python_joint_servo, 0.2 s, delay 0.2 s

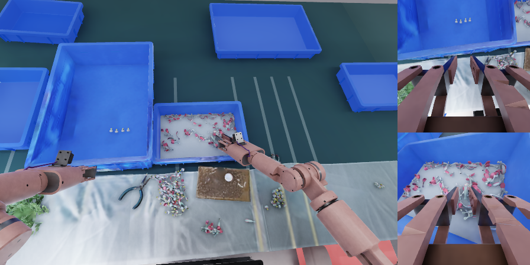R joints -31 98 94 -18 15 27 -2, 700 -46 47, 66 34 -67, 28 -94 -20, 20. L joints -136 -81 107 -101 -22 117 -35, 555 364 190, 37 -3 -93, -9 -100 0, 25. Camera 388 105 755, 43 -8 -90, -6 -100 6
right.servo_j([-0.538, 1.719, 1.637, -0.308, 0.264, 0.477, -0.040])
right.gripper.move(0.020)
left.servo_j([-2.380, -1.409, 1.867, -1.757, -0.383, 2.043, -0.604])
left.gripper.move(0.025)

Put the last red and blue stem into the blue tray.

right.servo_j([-0.582, 1.702, 1.543, -0.464, 0.276, 0.581, 0.053])
left.gripper.move(0.026)
